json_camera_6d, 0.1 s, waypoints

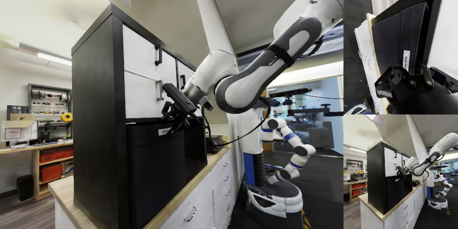R -26 57 515, -56 72 40, -58 -69 43, 52. Camera 379, -6 -100 5
{"arm": {"position": [-0.026, 0.057, 0.515], "rotation": [-0.588, -0.006, -0.809, -0.580, -0.693, 0.427], "gripper": 0.052}}

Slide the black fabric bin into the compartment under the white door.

{"arm": {"position": [-0.029, 0.060, 0.517], "rotation": [-0.587, -0.007, -0.809, -0.579, -0.696, 0.426], "gripper": 0.052}}
